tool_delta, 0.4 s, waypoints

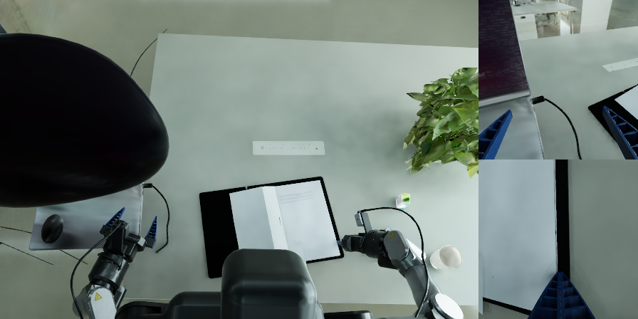R 392 1349 327, -44 85 28, 90 42 14, 0. L -290 1109 349, 25 25 94, 97 2 -26, 101. Camera 1364, 2 90 44, 100 -2 0

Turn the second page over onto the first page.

R498497497500499500500
